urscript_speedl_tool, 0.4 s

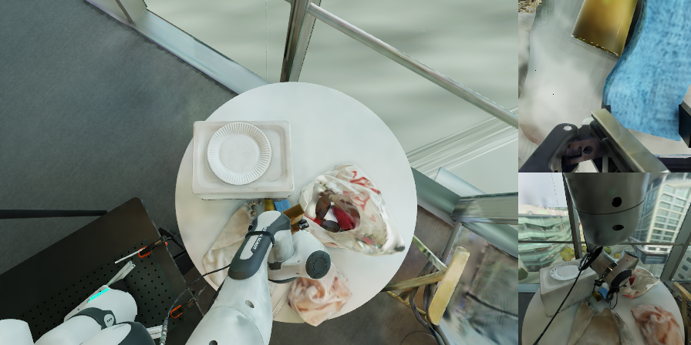R 102 884 -57, -11 97 21, 90 0 44, 51. Camera 912, 0 99 17, 100 0 0

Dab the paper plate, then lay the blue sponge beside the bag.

speedl(in_tool([0.001, 0.020, 0.003, -0.10, -0.02, -0.02]), a=5)
rq_move(223)
